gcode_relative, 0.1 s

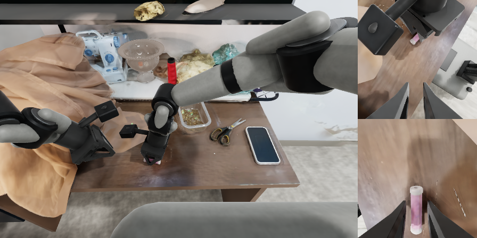R 371 144 15, -13 26 -96, 97 -18 -19, 25. L 328 239 130, 21 -46 -86, -84 -54 8, 17. Base. Camera 62 58 527, 69 -1 -72, 0 -100 1

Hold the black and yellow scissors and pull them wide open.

T1 G91 G1 X-3.9 Y1.5 Z13.3 A0.3 B0.4 C0.3 S26.1
T2 G91 G1 X0.0 Y0.0 Z0.0 A0.0 B0.0 C0.0 S17.3
